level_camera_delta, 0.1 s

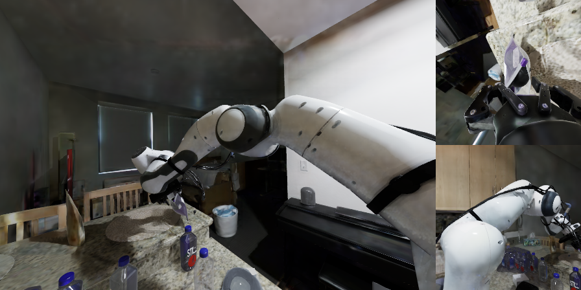R -244 287 754, 23 78 58, -83 47 -30, 68. Camera 535, 0 -1 100, 100 2 0

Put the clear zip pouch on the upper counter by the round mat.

R493516513499497499460
